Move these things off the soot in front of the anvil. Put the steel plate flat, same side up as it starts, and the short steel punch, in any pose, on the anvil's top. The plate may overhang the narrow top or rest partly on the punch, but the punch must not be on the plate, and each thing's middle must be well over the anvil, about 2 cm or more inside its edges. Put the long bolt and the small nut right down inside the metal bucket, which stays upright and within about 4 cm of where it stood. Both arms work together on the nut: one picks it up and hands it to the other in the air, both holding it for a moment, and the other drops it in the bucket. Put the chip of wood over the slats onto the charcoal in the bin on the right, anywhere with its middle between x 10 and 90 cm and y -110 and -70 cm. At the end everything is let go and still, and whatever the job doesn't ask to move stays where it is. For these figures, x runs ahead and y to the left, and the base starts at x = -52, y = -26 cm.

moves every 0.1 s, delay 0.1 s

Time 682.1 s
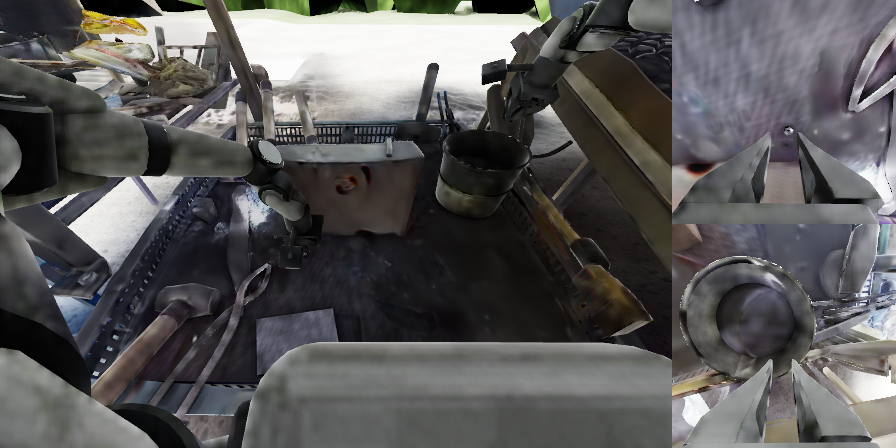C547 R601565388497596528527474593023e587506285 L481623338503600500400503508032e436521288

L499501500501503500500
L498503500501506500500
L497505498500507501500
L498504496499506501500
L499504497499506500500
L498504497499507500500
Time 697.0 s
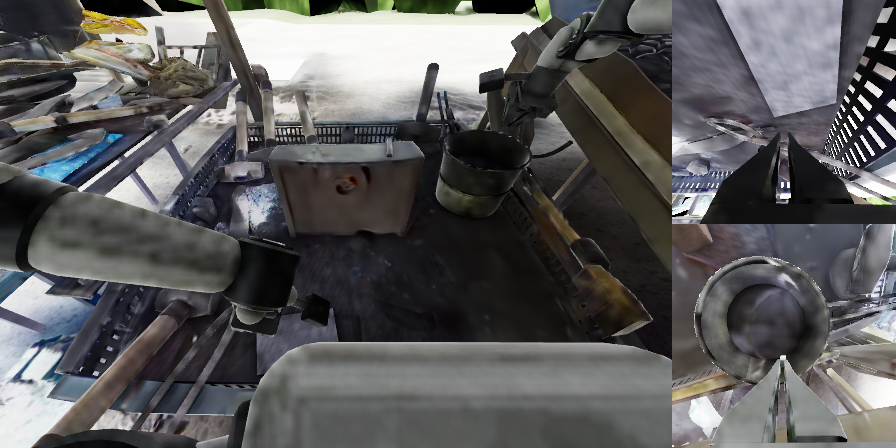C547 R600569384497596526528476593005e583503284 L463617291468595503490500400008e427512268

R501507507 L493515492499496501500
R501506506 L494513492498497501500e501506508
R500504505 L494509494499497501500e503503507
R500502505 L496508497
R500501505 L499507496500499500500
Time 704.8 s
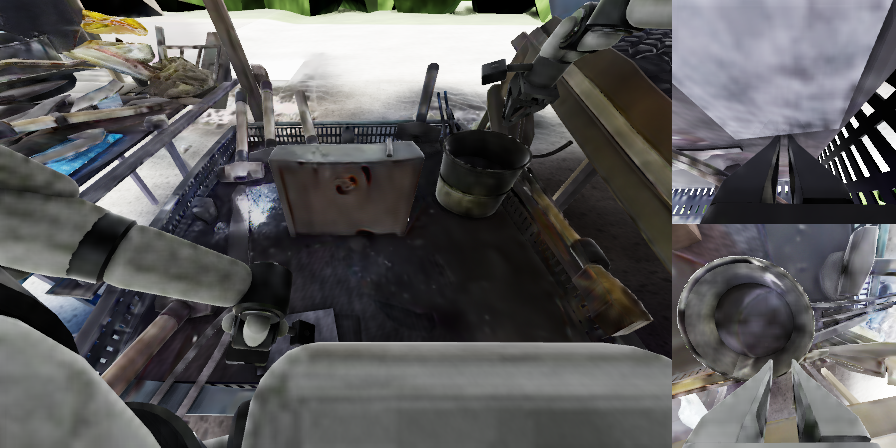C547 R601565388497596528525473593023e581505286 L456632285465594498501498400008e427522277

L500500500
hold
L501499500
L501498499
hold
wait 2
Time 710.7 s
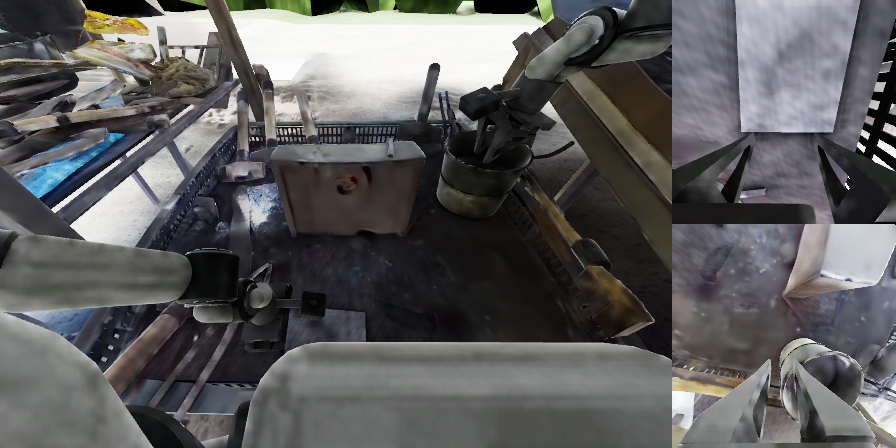C547 R571566350481598506473489595027e589491261 L473630293517599499499499400072e420516258

R484506479498488502500 L499497501
R485508481498489502500 L498497501501500498500
R482511477498487504500 L497498501
R483510480498489504500e509504496 L496499500500499499500
R484511483499490504500 L497498499
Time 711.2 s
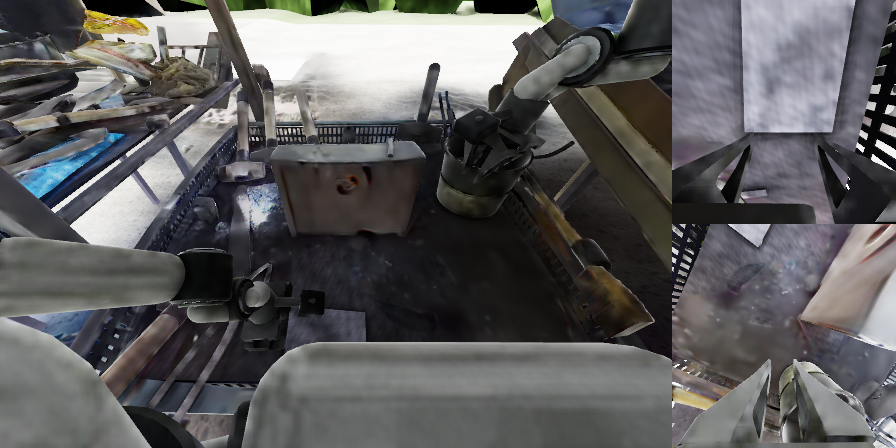C547 R562571339476597496452491587027e591492259 L473629293520598500499500400072e420516256

R481514480499488505500 L497498500500500498500
R483514481498489505500 L498498500
R484515481498489505500 L496499500500499499500
R482516480499487505500 L496499500500499499500
R483514481498489504500 L497499500
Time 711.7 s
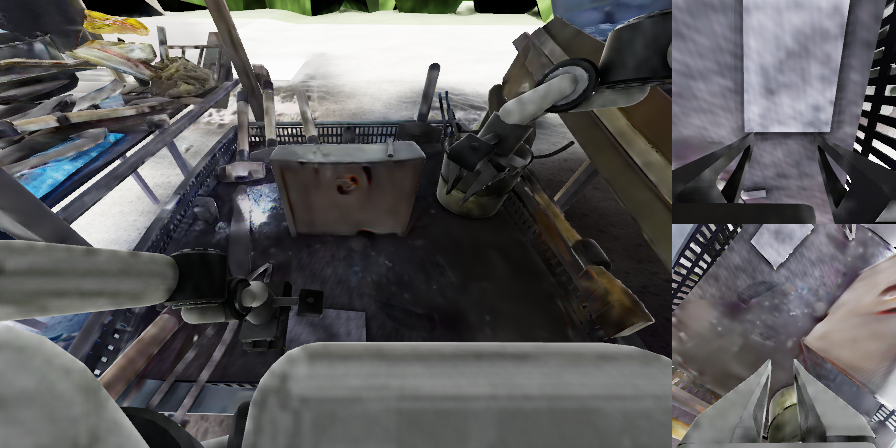C547 R553578330471595489435489575027e593494259 L474628293523597500499500400072e419515254

R482514481498490505505 L496499500500500499500
R479516479499487506505 L498498500500500498500e497501491
R481515480498489505500 L498498500e497501492
R482515481498489505500 L502497499500500497500
R479515479499487507500e505509509 L505497498500500496500
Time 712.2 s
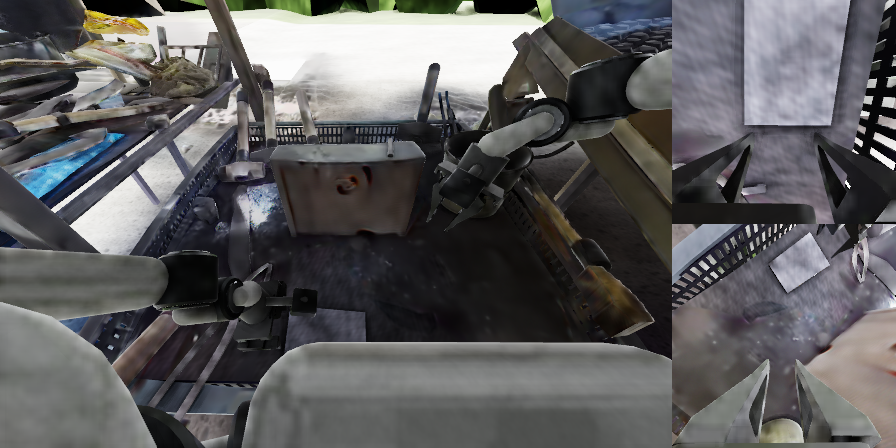C547 R545584321467592481423485563031e594496262 L472628293524597500499500400072e419515252

R481513480499489506500e505509508 L504497499
R481513480499490507500 L503497499
R480514479500489508500 L503497498500501497500
R481513480499490508500 L504497499500501497500
R480513480499490508500 L502497500
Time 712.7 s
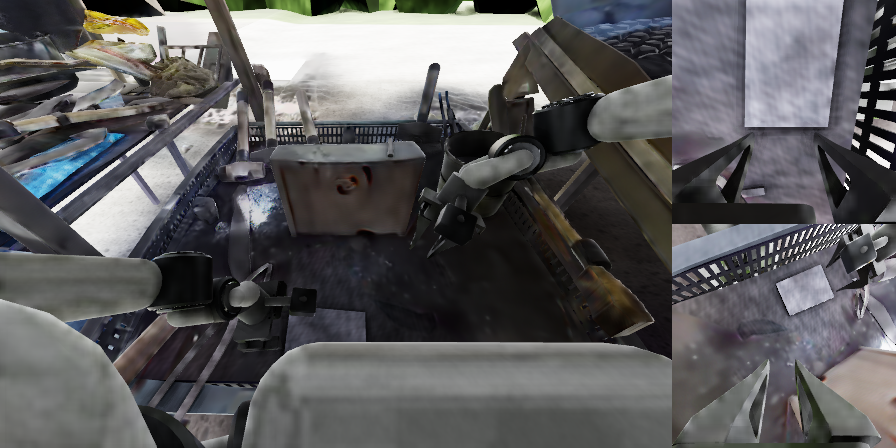C547 R536592310461588472414477546031e595500267 L472627293527596500499500400072e418515250

R478514479500488509500 L501497500500500498500
R480512479499489508500 L501497500
R480512479499490508500 L501497500500500497500
R478513479500488509500 L501497501
R480511479499490507500 L499498501
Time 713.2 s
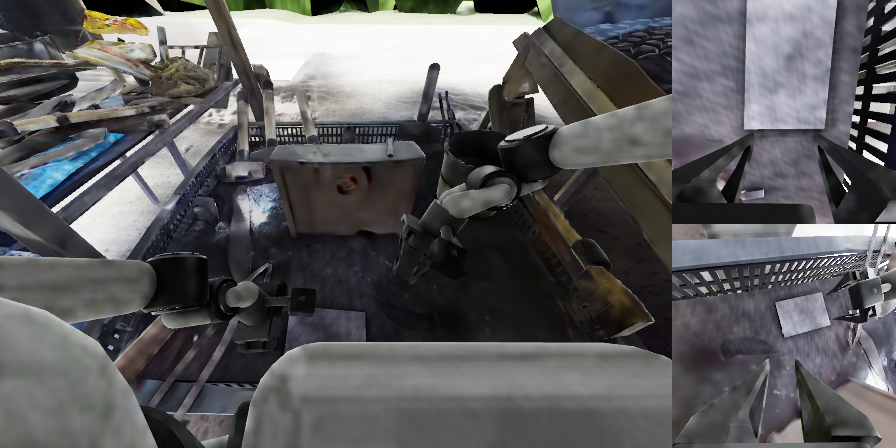C547 R527599302456583466411465529031e595505273 L473627292530595499499499400072e418514249

R481514480499491507500 L499498501500500498500
R480519480500490508500 L500497501
R482517482499492507500 L499498500
R483519483498493506500 L500498500500500498500
R484522486500493506500 L501497500500500497500
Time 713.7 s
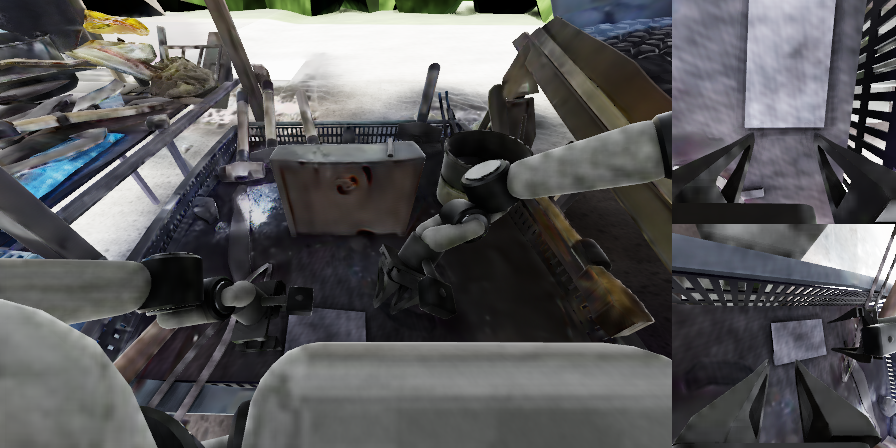C547 R519607293454578458411456516031e594512281 L473626292532595499499499400072e418514247

R484522485499494505500 L500498500
R489519489499497503500 L500498500500500498500
R492517495500499503500
R494515497
R495513497500500502500
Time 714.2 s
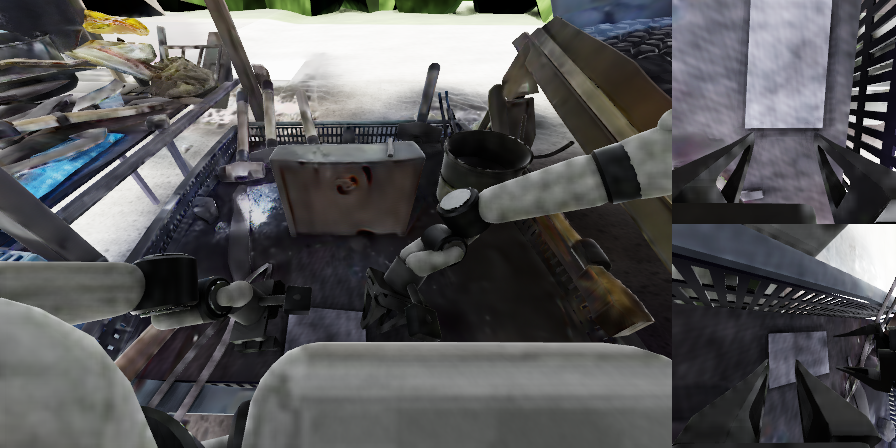C547 R515617288453576455413452510031e593520287 L473626292534594499499499400072e418514246

R495510497
R496508499 L500498500
R496506499500500501500
R497505500 L500499500501500499500
R498505500
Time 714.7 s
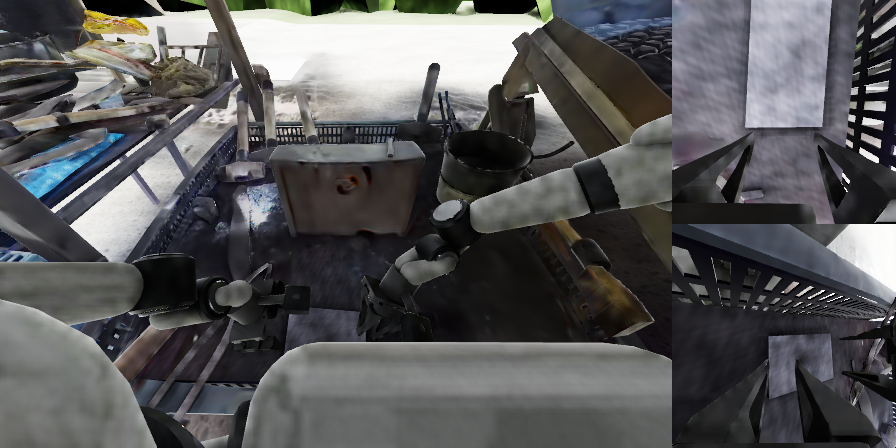C547 R513621287453575455413451509031e592524289 L473625292535594499499500400072e418514246

R497505500500500501500
R497506499
R497504500
R499501500
hold
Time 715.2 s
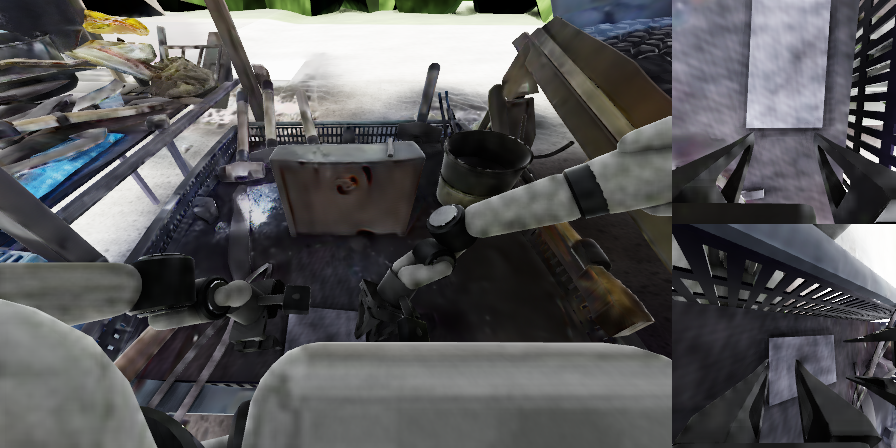C547 R513623286453575454413451508031e592526290 L473625292535594499499500400072e418514245

hold
hold
R499502502 L500501500
R500504503500500501500 L499503500
R500505503 L499505499
R499504501500499501500 L500506498499500499500
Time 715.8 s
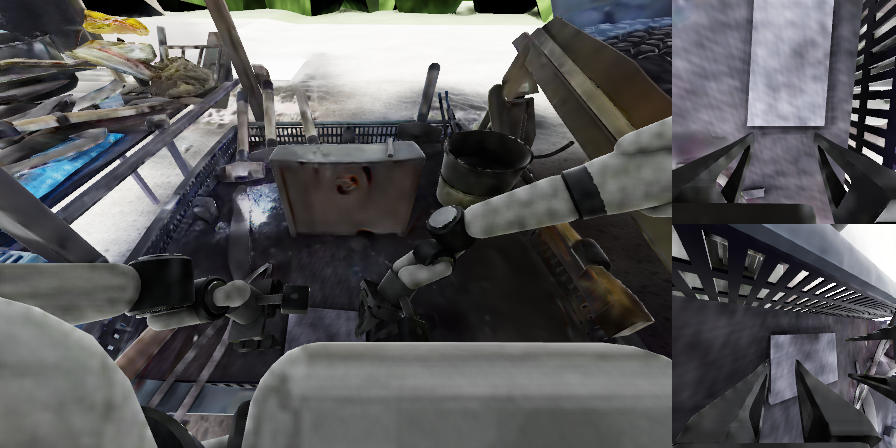C547 R513625287452575455414450509031e591527291 L472626293535594501500501400072e418514246

R499503501 L500505498
R499503502 L500505499
R499503501 L502504500
R498503500 L503505500
R498503499 L503505500
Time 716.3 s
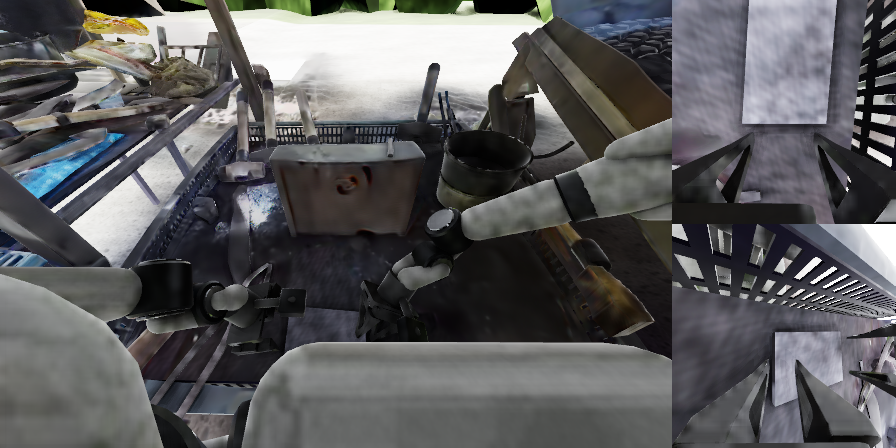C547 R513627288452575455414450508031e591529291 L471628292535594500500500400072e418515247

R498504500 L502505500
R498504500 L502504501
R499504501 L503504501
R498504501 L503505501
R499504501 L503505501
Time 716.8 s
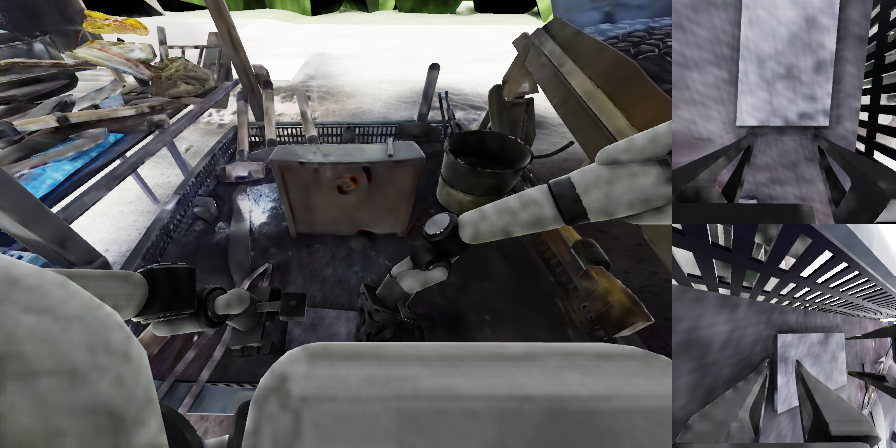C547 R513629287452575454414450508031e591530292 L471631291535594499500499400072e418516249

R500500500 L500500500
L500500500
R500499500 L500500500
R500499501
R500498501
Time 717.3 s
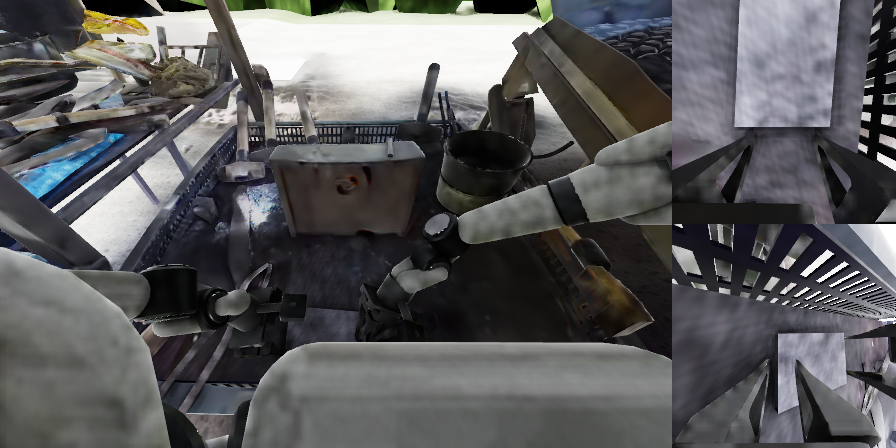C547 R513629287452575454414449508031e590531292 L471632291536593499499500400073e418517250

hold
R497499501 L505499502500500501500
R493499502500499500500 L509499503
R492499501 L511499501500499500500
R491498501499500501500 L514499500500500498500
R500500500500500500500 L500500500500500500500
R500500500 L500500500
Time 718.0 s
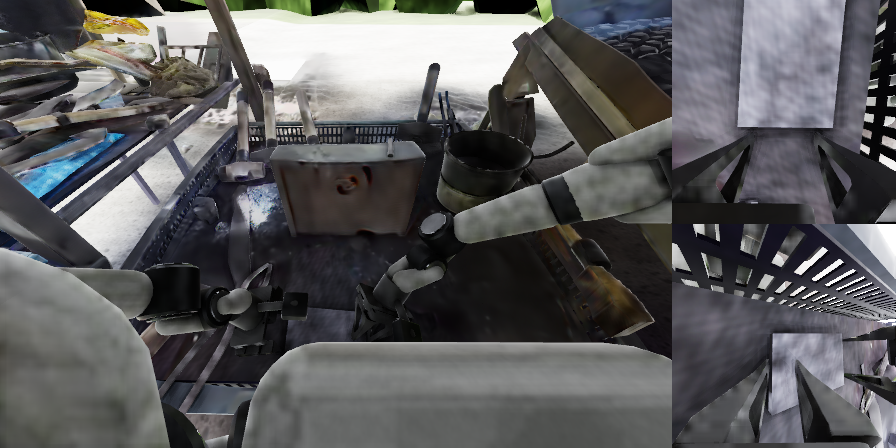C547 R511629287452574454414449507031e590531293 L472631292535594500500500400073e418517250

hold
hold
hold
R500499501 L502499500499499500500
R501499501500501499500 L505499499
R499499501 L508499498499499499500
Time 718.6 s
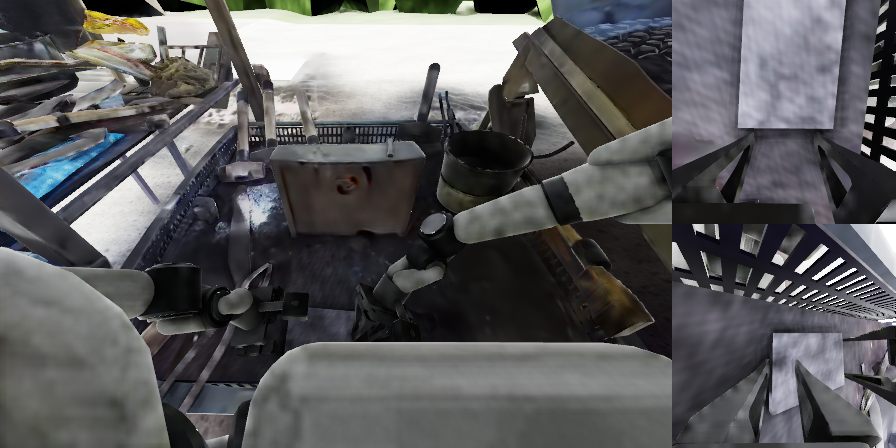C547 R511629288452575454414449507031e590531293 L471632292534594500500500400073e418517251

R497499500499501500500 L509499497
R495499500499501501500 L512498497499501497500
R493499500499501502500 L515498496499502496500
R490496500499501503500 L519497495499502495500
R488495499499501504500 L522495494499503495500
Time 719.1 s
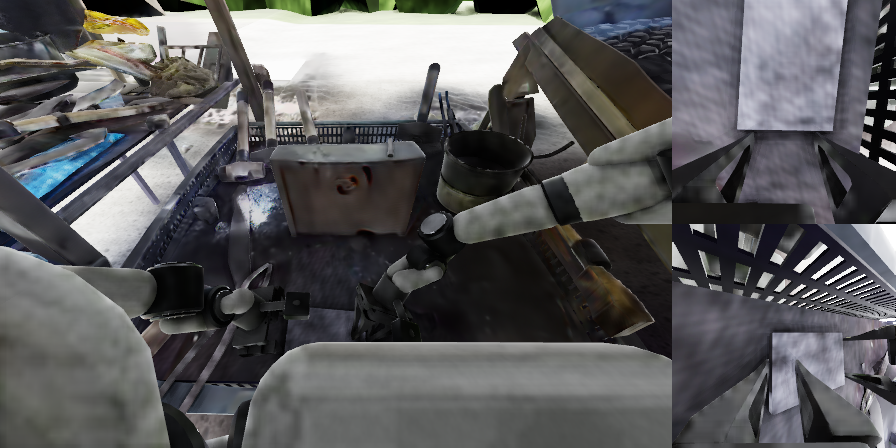C547 R511629288452574454414449508032e590531293 L472632292534594500501500400073e418517251

R486493499499501504500 L526494492499503494500
R483491500499501505500 L529493492499503493500
R480490499498502506500 L533492491499504492500
R478488499498502506500 L537491490498505491500
R477483499498502507500 L538488490498505490500
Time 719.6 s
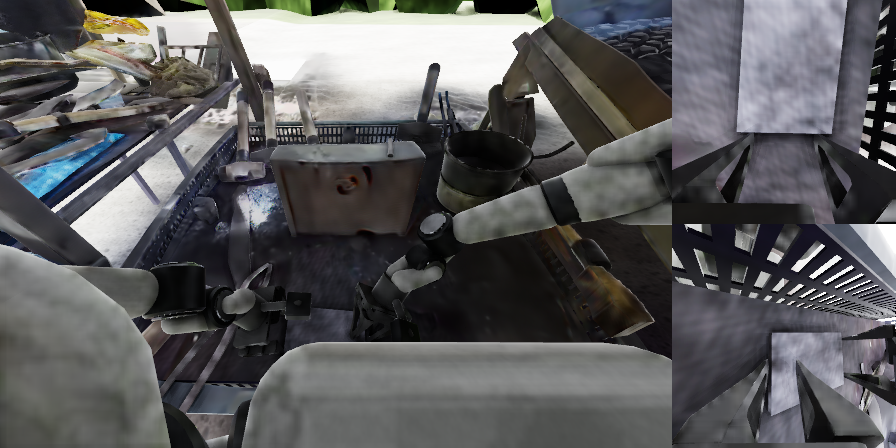C547 R511629288452574454414449508033e590531293 L472632292534594500501500400073e418517251

R476478499498502507500 L538485491499505490500
R476475499498502507500 L538481491499505490500
R475471497498501508500 L537478491499504490500
R474468497497501508500 L535474492499504490500
R474465496497501508500 L535472491499505490500
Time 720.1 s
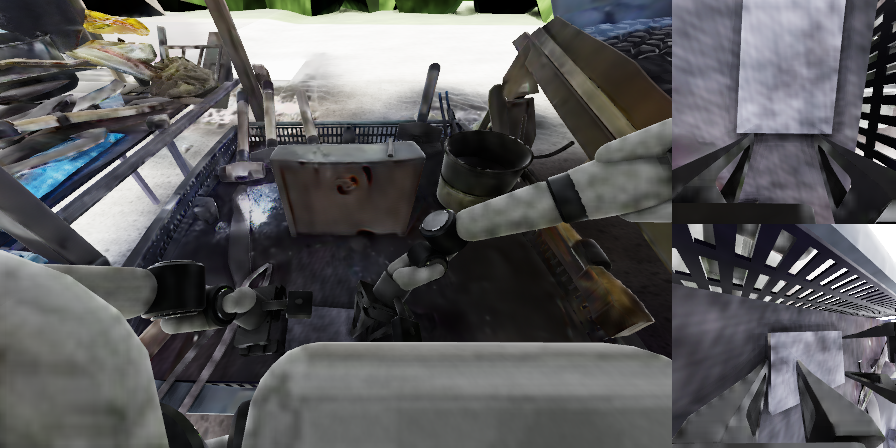C547 R511626289452575455414450508034e590529292 L473629292534594500502500400073e418516249

R474464496497501508500 L536470491499505491500
R475463496497501509500 L536469492499505491500
R474469496497501509500 L535476491499505490500
R474475496497500509500 L535483491499505490500
R474478494497500509500 L535486491499506490500
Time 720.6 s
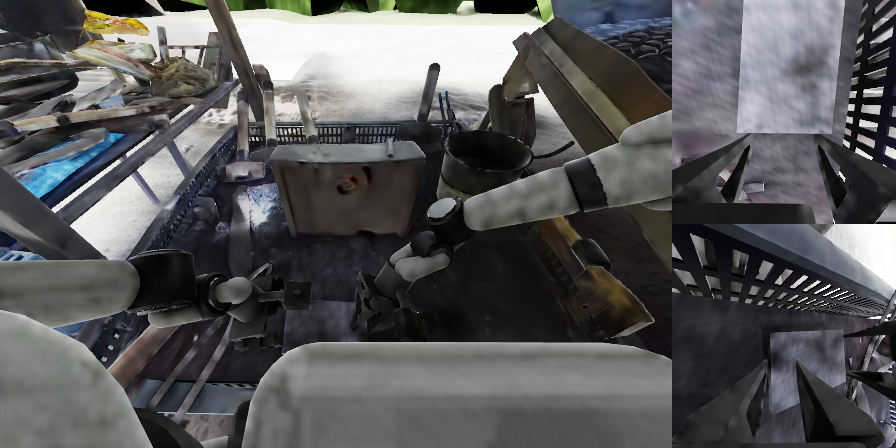C547 R511620289452575455414450509034e591524290 L473623292534594501502500400073e418513244

R474479494497500509500 L536486491499506490500
R474479494497500509500 L536487490499506490500
R474479494497500509500 L536487490499506490500
R474479494497500509500 L536487491499506490500
R474479494497500509500 L535486491499506490500
R474475497498501509500 L535482493499506490500
R474470499498501509500 L535478495499507490500
R474462504498501508500 L535471501499507490500
R475457509499501508500 L535464505500508491500
R475450514500502509500 L534457510500508491500
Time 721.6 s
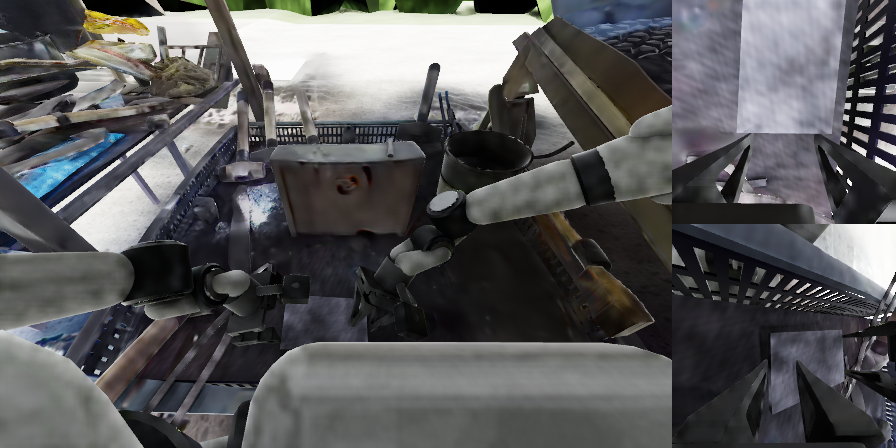C547 R511615291452576456414450509034e591521289 L472618295534594499501499400073e419511242

R475446515499502509500 L533453511499509491500
R474443517499502509500 L532452512500509492500
R474443518499502509500 L532452511500508492500
R475443518499502508500 L531453511499508492500
R474442518499503509500 L530454512499509493500
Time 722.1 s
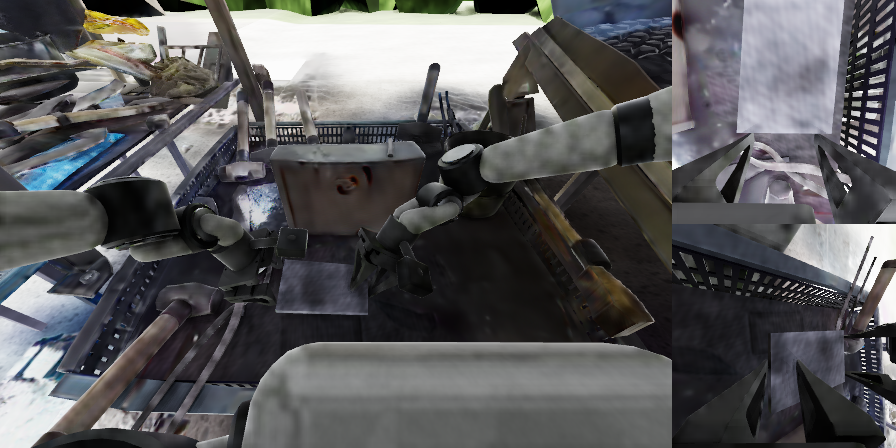C547 R511598301451577459414450510034e590512285 L473599306535594498499498400073e420508238

R473442517500502509500 L529456511499509494500
R474442517500502509500 L529456511499509494500
R474441517500501509500 L528457511499509494500
R473441516500501510500 L528457511499510494500
R473442516500501509500 L528458511499510495500e507489513
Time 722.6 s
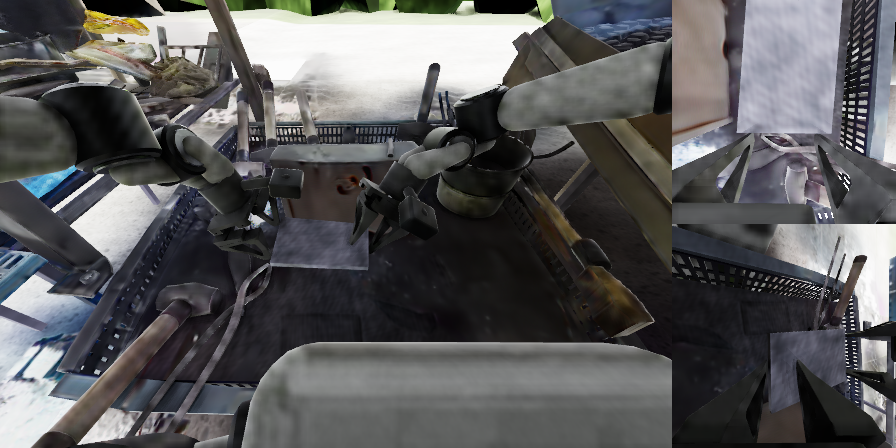C547 R510579312449577462414450512034e588504281 L472581318536593498497499400073e421505240

R473442516500501509500 L528458511499510495500e508489515
R473443516500500509500 L528458513499510495500
R473445516500500509500 L528459514499511495500
R474450519501500509500 L529464517499511496500
R474455521501500509500 L530468519500511496500
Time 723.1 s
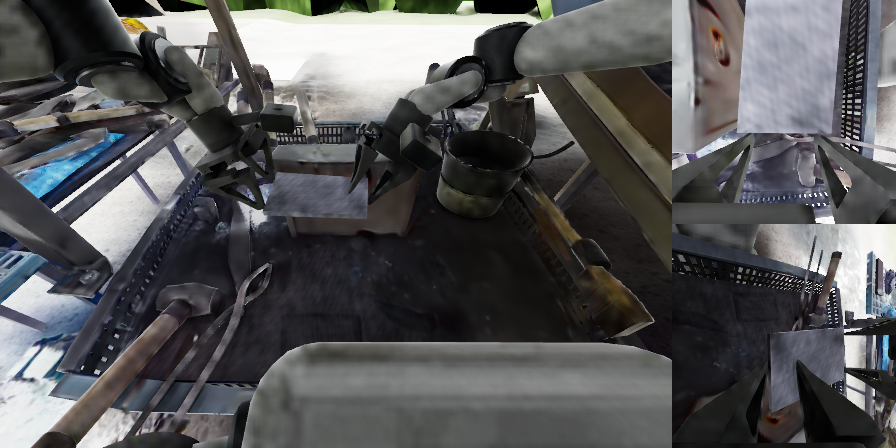C547 R509562323448578466415449513034e584501282 L471564330536593497495498400073e424501247

R474462524500500509500 L532475523499511496500
R474468525500499509500 L532482523498511495500
R474475514499498509500 L532488513499511495500
R473478514499498509500 L532491513499511496500
R473478521500498510500 L533490521499512496500
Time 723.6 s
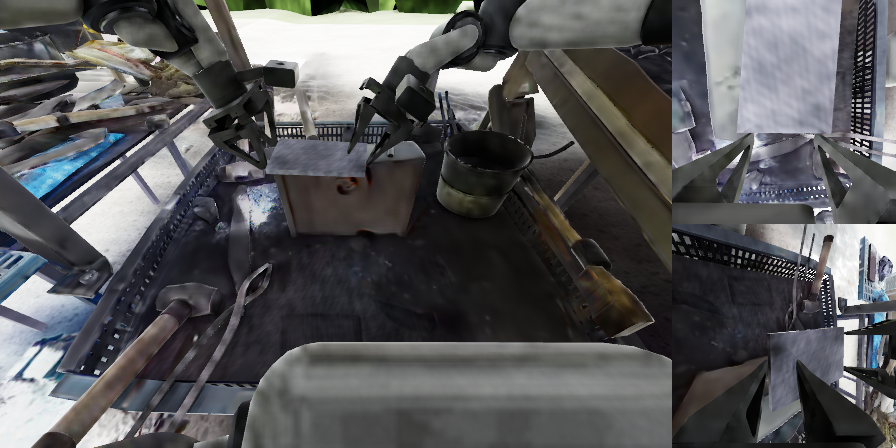C547 R509556337448579468415449514034e580504288 L471558343537593496494498400073e427501259

R473478518500499510500 L534490518500512496500
R474482516499498509500 L535495515499512496500
R473483516499497509500 L535495516499511496500
R473483517500498510500 L536494516499511496500
R473483505500497510500 L536494505499511496500
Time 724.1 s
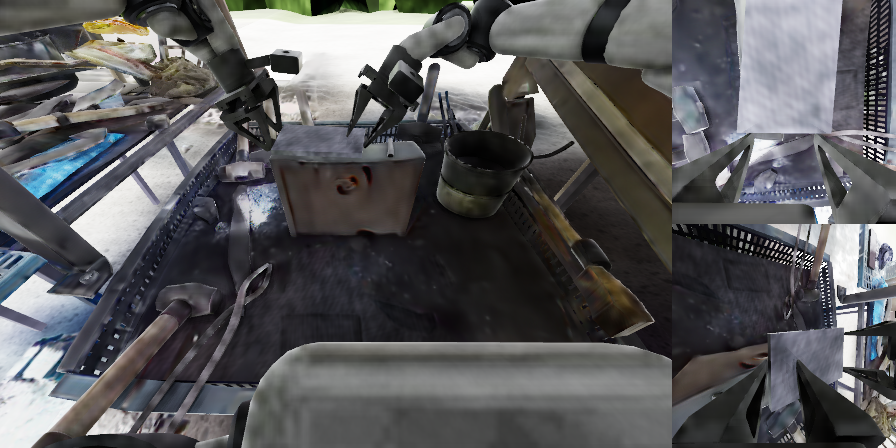C547 R510556350447579471415449515034e575511295 L472558357537593496492499400073e430504270

R473483502500497509500 L536494502499511496500
R473483503500497509500 L536494503500511495500
R472484504500497510500 L536494504500511495500
R472484501500497510500 L536495501500511496500
R472483499500497510500 L537493498500511496500
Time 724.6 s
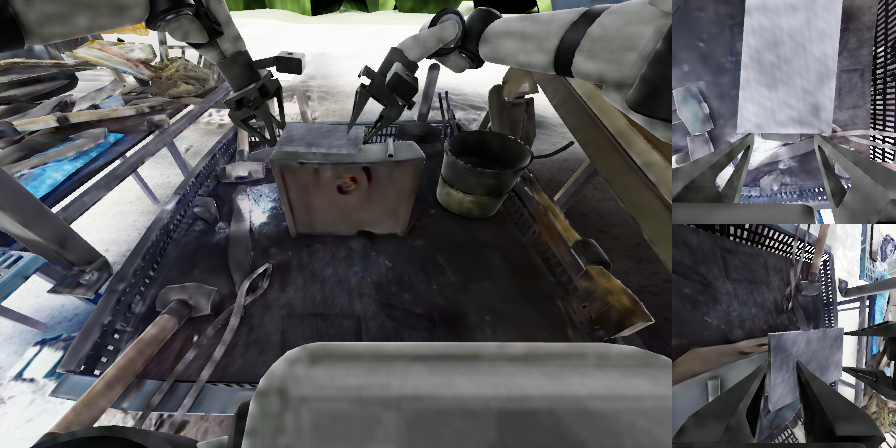C547 R510557355446579471416449515034e572515298 L472560363536593496491499400073e432506276

R473482498500497509500 L537492497500511495500
R472483497500497509500 L537493497500511495500
R472484496500496509500 L537493496500511495500
R472484497501496510500 L537493496500511495500
R472484497501497509500 L537493497500511495500
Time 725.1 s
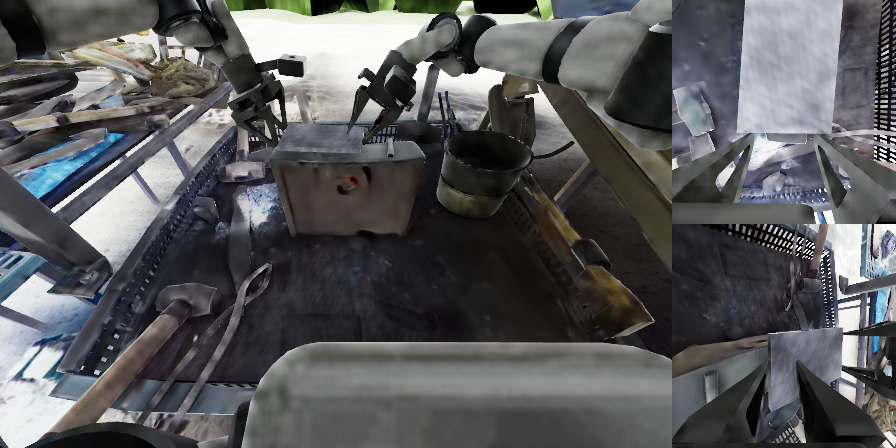C547 R510558357446579472416448515034e570517300 L472561365537593496491499400073e433507278

R473484496501497509500 L538493496500511496500
R472482495500497509500 L537491494500511496500e510496507
R472481494500497510500 L536489492500510495500e509495505
R472480493500496510500 L537489491500510495500
R473480494500497509500 L538489492500510495500
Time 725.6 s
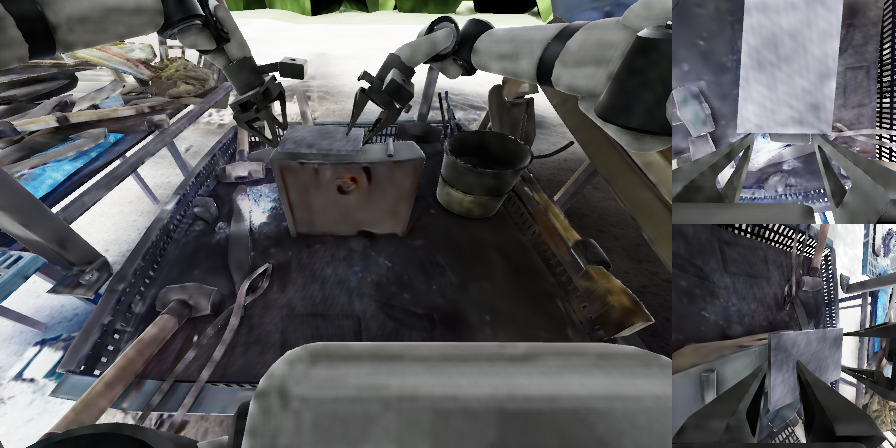C547 R510559358446580472416448515034e570517300 L472562366536593495490499400073e434507279

R473480494500497509500 L538489492500510495500
R473480493500497509500 L538489492500510495500
R473480493500497509500 L538489492500510495500
R473480493500497509500 L538489492500510495500
R473482494500497509500 L538491493500510495500
R472484494500497509500 L538493493500510495500
R472485495500497509500 L538494493500510495500
R472486495500497509500 L538496493500509495500
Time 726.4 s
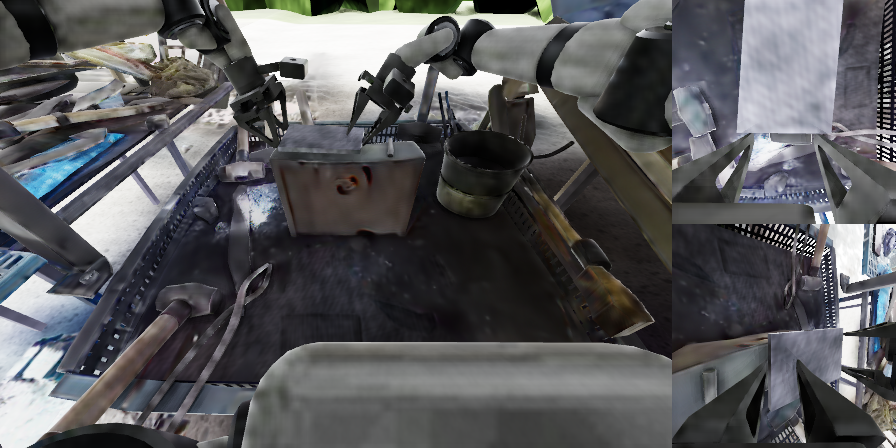C547 R510560358446580472416449515034e570518300 L472562366536593496491499400073e434507279

R472487495500496510500 L538497494500509495500
R472486494500496510500 L538496494500510495500
R472486493500496509500 L538497493499509495500
R472486493501496509500 L538497492499509495500
R471485493501497509500 L537496492500509495500
